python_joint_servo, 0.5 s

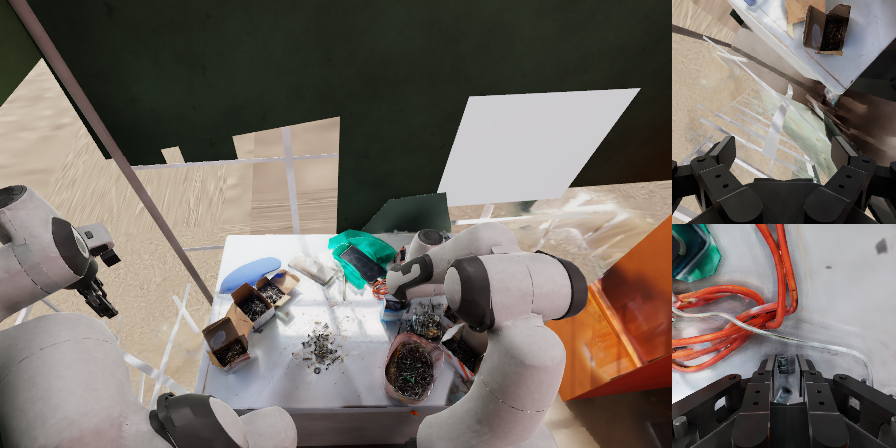R joints -5 21 5 -138 -6 159 -41, 493 -232 20, 0 0 -100, 2 -100 0, 18. L joints 21 -25 21 -128 9 104 43, 300 549 388, 0 0 -100, -77 -64 0, 85. Camera -90 60 1120, 63 -3 -77, -3 -100 2
right.servo_j([-0.089, 0.371, 0.090, -2.408, -0.097, 2.780, -0.716])
right.gripper.move(0.018)
left.servo_j([0.375, -0.436, 0.365, -2.236, 0.154, 1.818, 0.758])
left.gripper.move(0.085)

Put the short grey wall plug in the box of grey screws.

right.servo_j([-0.077, 0.375, 0.092, -2.402, -0.097, 2.773, -0.710])
right.gripper.move(0.000)
